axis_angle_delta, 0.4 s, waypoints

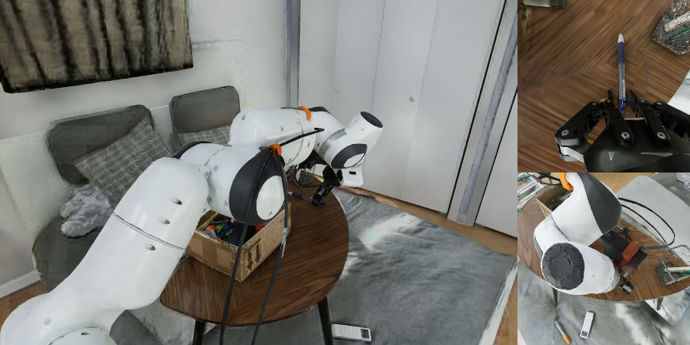R 779 19 17, 7 45 -89, 100 -1 7, 32. Camera -49 -351 583, 72 53 -45, 57 -82 -5

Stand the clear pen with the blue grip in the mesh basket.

position: 0.5 0.4 -0.3; rotation: 0.49 -0.87 0.02 1.7; gripper: 0.0
